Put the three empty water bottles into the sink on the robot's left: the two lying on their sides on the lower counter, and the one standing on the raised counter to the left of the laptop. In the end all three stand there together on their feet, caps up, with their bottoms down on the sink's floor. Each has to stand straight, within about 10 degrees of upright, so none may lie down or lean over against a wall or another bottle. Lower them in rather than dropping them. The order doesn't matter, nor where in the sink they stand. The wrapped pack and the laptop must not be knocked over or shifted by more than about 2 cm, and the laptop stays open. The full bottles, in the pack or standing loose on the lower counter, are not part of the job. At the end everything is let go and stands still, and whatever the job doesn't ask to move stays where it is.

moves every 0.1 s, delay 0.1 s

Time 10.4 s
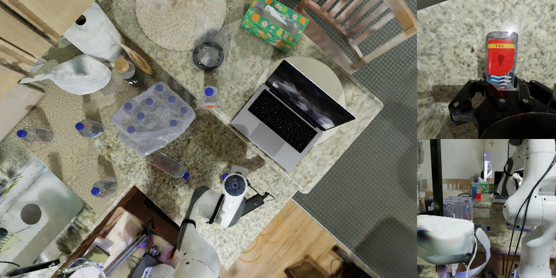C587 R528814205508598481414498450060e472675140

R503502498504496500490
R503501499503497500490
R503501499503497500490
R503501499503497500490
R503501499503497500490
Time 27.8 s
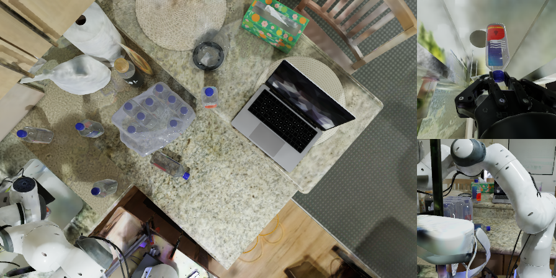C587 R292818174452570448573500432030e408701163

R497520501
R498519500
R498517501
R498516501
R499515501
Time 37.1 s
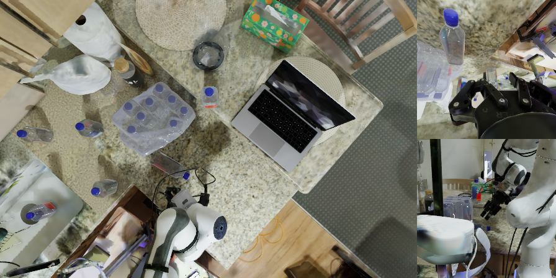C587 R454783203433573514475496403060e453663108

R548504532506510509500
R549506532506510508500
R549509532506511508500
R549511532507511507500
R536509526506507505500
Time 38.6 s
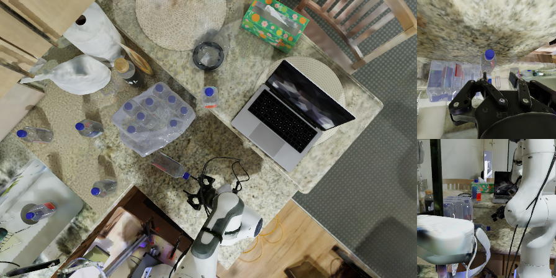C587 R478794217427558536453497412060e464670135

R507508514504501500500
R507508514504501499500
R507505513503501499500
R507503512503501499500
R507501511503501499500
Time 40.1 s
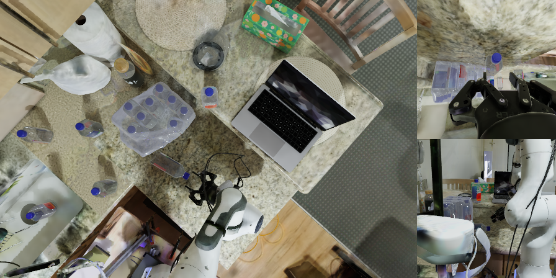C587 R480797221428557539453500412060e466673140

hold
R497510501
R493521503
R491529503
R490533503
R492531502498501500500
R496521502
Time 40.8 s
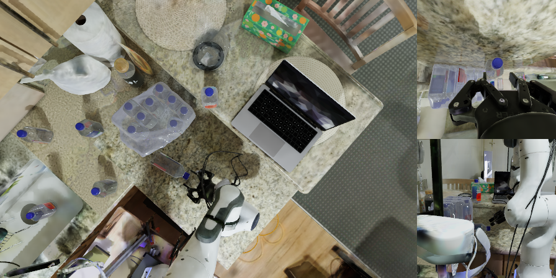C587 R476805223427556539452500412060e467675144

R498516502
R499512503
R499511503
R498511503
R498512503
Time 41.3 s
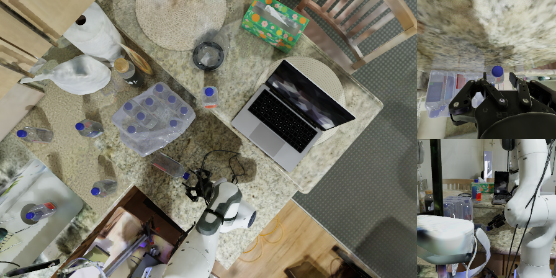C587 R475809223427556539452499412060e467677148

R498512503
R498512502
R499510502
R500507501
R501504501
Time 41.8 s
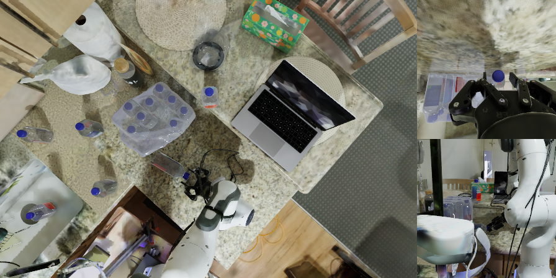C587 R474813224427556539452499412060e468679150

R502503500
R501502500
R501502500
R501502500
hold
R499501500500500499460
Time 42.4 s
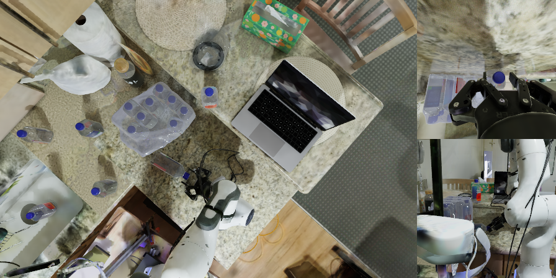C587 R474813224428557539452499413060e468679150

R499501500500500499460
R499501500500500499460
R498500500500500500460
R498500499500500500462
R499500499500500500469
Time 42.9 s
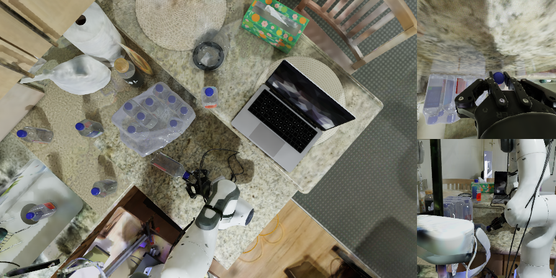C587 R474813224428558539452500413031e468679150

R499500499500500500469
R500500499500500500469
hold
R498488497499499500490
R496477495499497499490
R490466489496493498490
R484456483493490496490
R476452478491488494490
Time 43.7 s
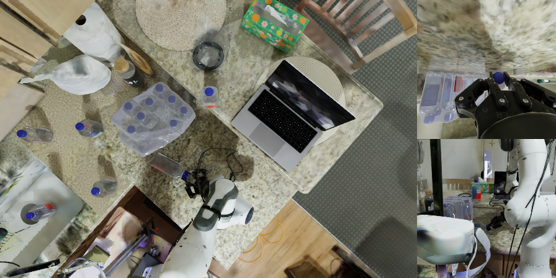C587 R473810224428559536455500411031e466677148

R470452475489487493490
R465457476488488491490
R463462478488489489490
R461467484488492488490
R460469489489494488490
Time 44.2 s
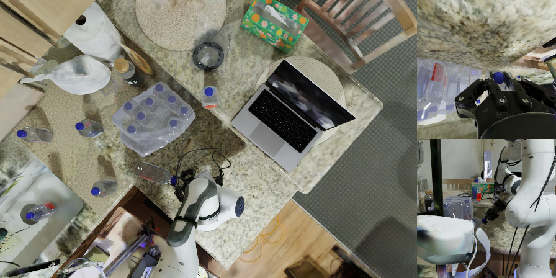C587 R460795219430570514472491405031e458669135

R461471495490498488490
R463472499490500488490
R465473502491503488490
R466474505492505488490
R466476506493506488490
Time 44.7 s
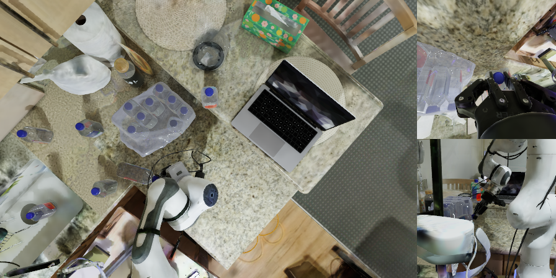C587 R443786222439579505472485405031e452665125

R466477506494507489490
R466478506494509489490
R467478507494510489490
R466478506495511490490
R466478506495511490490
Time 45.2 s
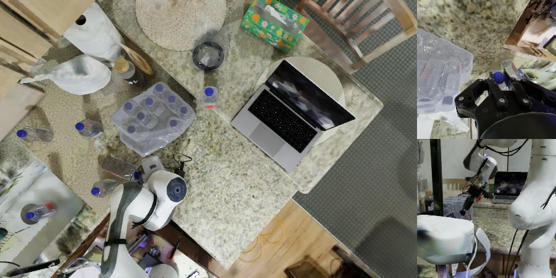C587 R427779226449586505461482409031e448664119

R465478505496512490490
R465479505496513490490
R464479504496514491490
R463479502496514491490
R463481500496514491490
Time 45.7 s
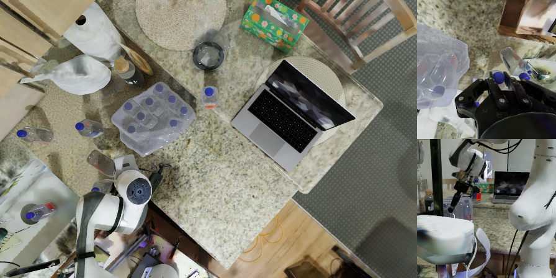C587 R411773228458590507447482417031e445663115

R463481499497515491490
R463483497497515491490
R463484496497515491490
R463485493496515491490
R463486492496516491490
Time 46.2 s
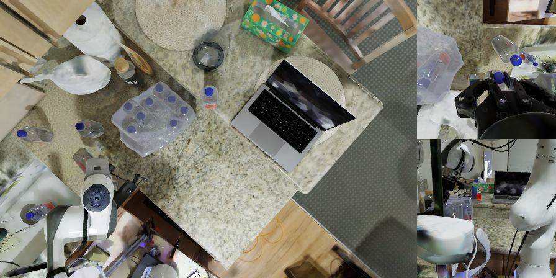C587 R395769226466594509434484426031e442663112

R464487490495516490490
R464489489495516490490
R464491486493515490490
R465493484492515490490
R466495482490514490490
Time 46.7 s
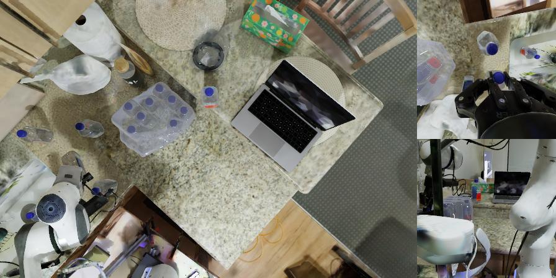C587 R379765220477597508421487440031e439663111

R467497482489514490490
R467500481488514489490
R468501481488514489490
R468503480488513489490
R468504480487513489490
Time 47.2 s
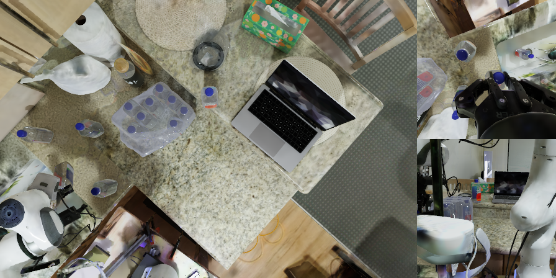C587 R362766208488599497411488455031e436664116

R469506479486513489490
R470507480486513489490
R470509480485512489490
R471510480485512489490
R471512480485512489490
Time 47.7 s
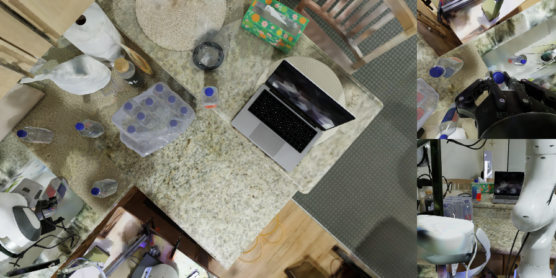C587 R350769197495598482406490468031e432666125

R471513480484512489490
R472515480484511489490
R472516481483511490490
R481511490488509492490
R482511491488508492490
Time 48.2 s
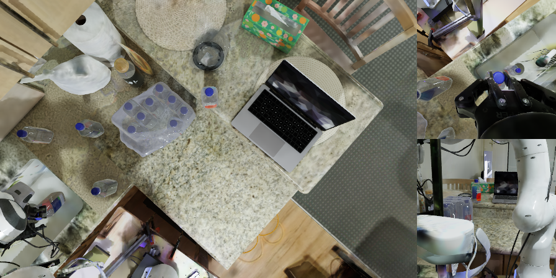C587 R339775186501593464402493480031e426672138

R484509491488508493490
R484507489488508493490
R488504493491507494490
R490503494492506495490
R493502495492506495490
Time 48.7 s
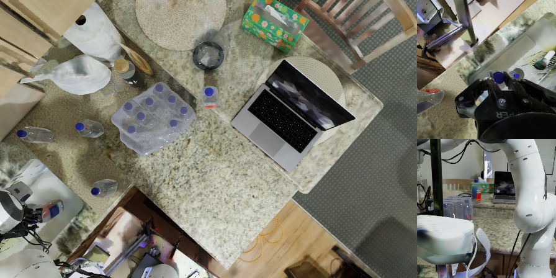C587 R332781181502588453401496487031e421679146

R494502495492505495490
R495502496493505495490
R495501497494505495490
R496501497494504495490
R496500497494504495490
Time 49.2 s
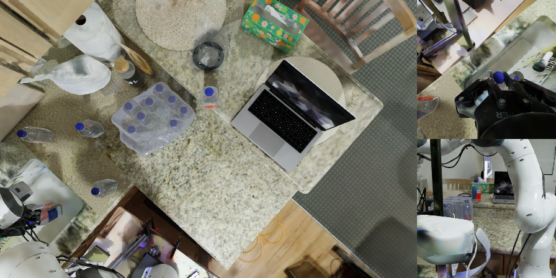C587 R328783178502585447401496491031e419682150

R497500497494504495490
R499499499495504496490
R501497501496503496490
R502496502497503496490
R503495502498503496490
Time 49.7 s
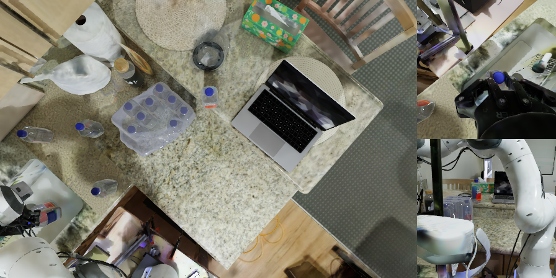C587 R327785177502583444400497492031e418684152

R504495502498503496490
R504495502498503496490
R503496502499502496490
R503498503
R502500502
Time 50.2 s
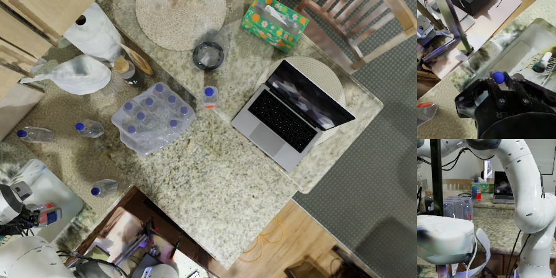C587 R327783177503582442400500495031e418684152

R502501502
R502502502
R502501502
R502501502
R502501501
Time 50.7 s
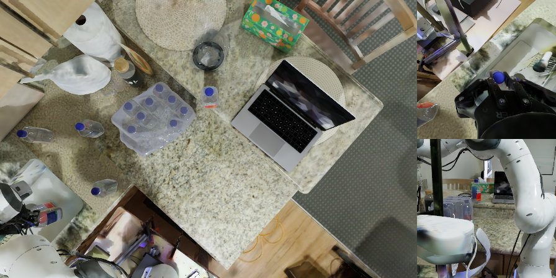C587 R327783177503581442400500495031e417685153

hold
hold
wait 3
R500513500
R501527500
R500540500
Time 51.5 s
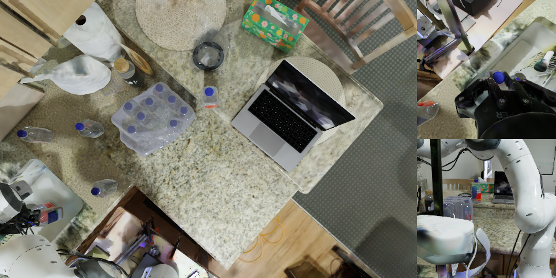C587 R328785177504582442400501494031e417686154

R499550500
R498554500
R498554501
R499553501
R499551502501499503490
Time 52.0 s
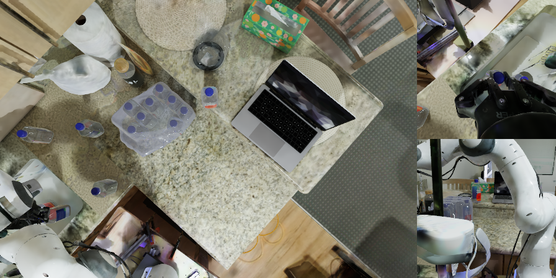C587 R328802177505581442400503495031e414692159

R499551502501499503490
R499551502502499503490
R499537502502499503490
R499534501502499503490
R499530501502499502490
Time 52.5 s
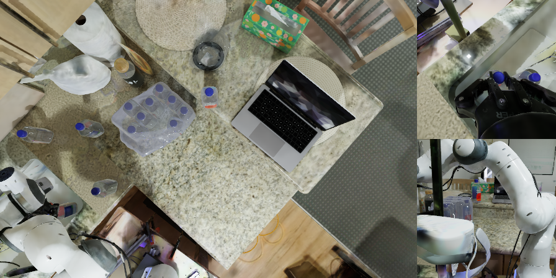C587 R328818177504581441400502495031e411699163

R500530502502499502490
R499523502502499502490
R499522503502499502490
R499519504502499503490
R498518504502499503490
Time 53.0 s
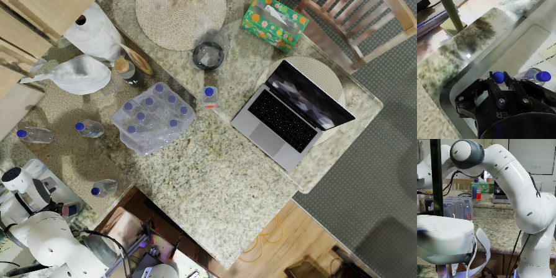C587 R328825177504581441400502495031e410702165

R498517504502499502490
R498517504
R497516504502499502490
R497516504502499502490
R497515504502499503490
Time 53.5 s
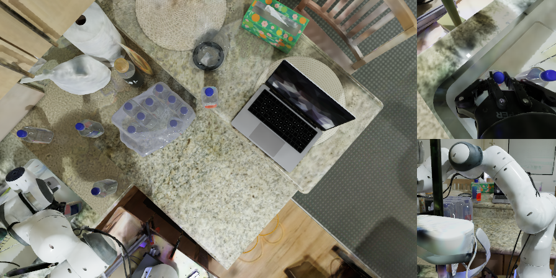C587 R329829176505581441400502495031e409704166

R497512505502499503490
R497509505502499502490
R497507505
R497505505
R497505504
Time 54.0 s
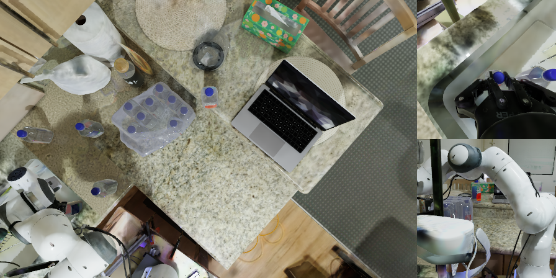C587 R328831176504581441400502495031e409706166

R498505504
R498505503
R499504502
R499502501
hold
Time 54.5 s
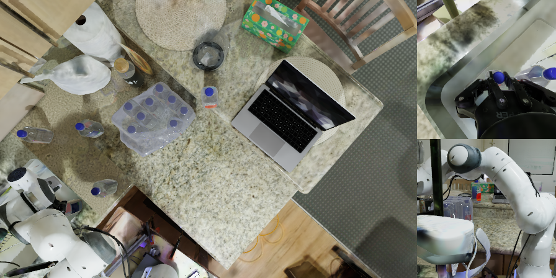C587 R328832177504582443400501494031e408706166

R500500500500500501530
R500500500500500501530
R500500500500500501530
R500500499499501500522
R501499498499501500513
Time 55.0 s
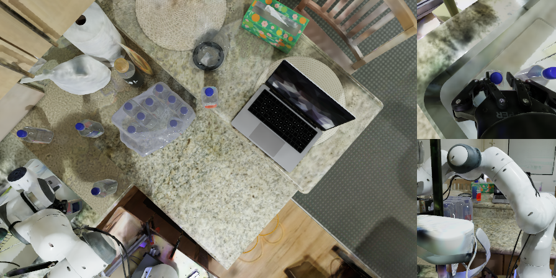C587 R328832178503582443400500494056e408706166

R500499498
R500498498
R500498498
R500498498
R500498498
R500498499
R501499499
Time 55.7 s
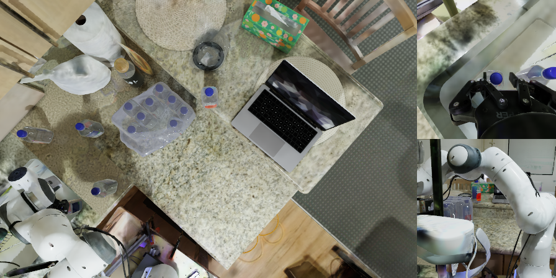C587 R328832178503582443400500494060e408706166

hold
hold
hold
hold
R501499499
R501499498
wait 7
R501488505
R502477509
R506466516501499500500
